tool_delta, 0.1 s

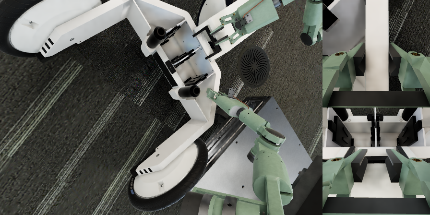R 419 548 252, -44 85 -28, -56 -2 83, 28. L 464 627 42, 7 91 41, 99 1 -17, 27. Camera 873, 33 94 -4, 95 -33 0

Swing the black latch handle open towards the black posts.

R506499503502499502501 L500507500499500502473
